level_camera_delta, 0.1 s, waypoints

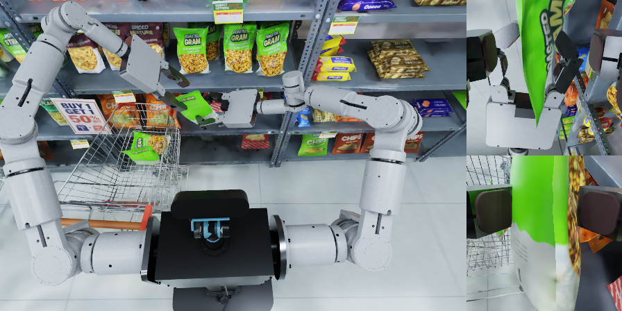R -142 894 756, -86 42 29, 24 -18 95, 24. L -190 786 743, 51 85 14, 5 -20 98, 101. Camera 928, 1 86 51, 100 -1 0

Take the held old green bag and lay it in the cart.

R502498503500500500490 L530540500500501500499
